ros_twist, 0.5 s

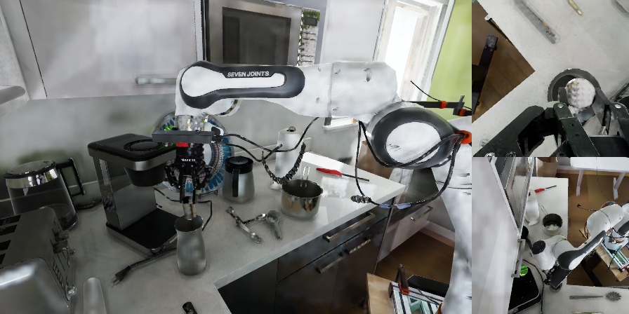R 668 103 238, -13 34 -93, 96 29 -3, 32. Camera 324 530 562, 40 -84 -36, -90 -43 1

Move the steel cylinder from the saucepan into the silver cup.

twist: {linear: {x: 0.001, y: 0.000, z: -0.090}, angular: {x: 0.01, y: -0.01, z: -0.01}}
gripper: {position: 0.000}
